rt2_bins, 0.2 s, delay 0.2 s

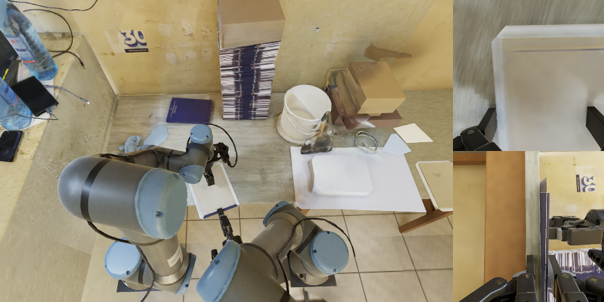R 196 22 -2, 94 34 0, 0 0 100, 16. L 359 79 3, -2 -1 -100, -94 -33 2, 87. Camera -132 14 1024, 51 -2 -86, -2 -100 1

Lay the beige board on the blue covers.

0 128 128 127 128 128 128 255 127 128 129 128 128 128 2
